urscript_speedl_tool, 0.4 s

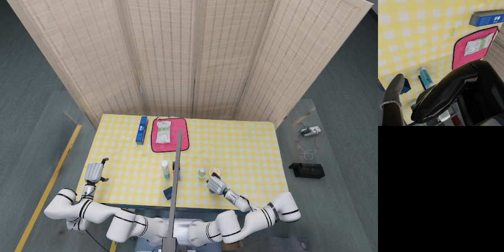R 201 1221 389, 17 87 47, -94 1 34, 31, tips -13 99 118, -25 125 135, -30 87 92, -42 91 72, -59 88 68. L -442 1145 425, 47 77 44, -5 -47 88, 99, tips 11 66 139, 22 155 138, 32 82 94, 39 80 74, 53 87 60. Camera 1418, 2 84 54, 100 -3 0

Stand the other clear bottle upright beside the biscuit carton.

speedl(in_tool([0.038, 0.124, -0.032, -0.27, -0.02, -0.47]), a=5) # right
rq_move(242) # right
set_thumb([0.000, 0.000, 0.000]) # right
set_index([0.000, 0.000, 0.000]) # right
set_middle([0.000, 0.000, 0.000]) # right
set_ring([0.000, 0.000, 0.000]) # right
set_little([0.000, 0.000, 0.000]) # right
speedl(in_tool([0.000, 0.000, 0.000, 0.00, 0.00, 0.00]), a=5) # left
rq_move(3) # left
set_thumb([0.000, 0.000, 0.000]) # left
set_index([0.000, 0.000, 0.000]) # left
set_middle([0.000, 0.000, 0.000]) # left
set_ring([0.000, 0.000, 0.000]) # left
set_little([0.000, 0.000, 0.000]) # left
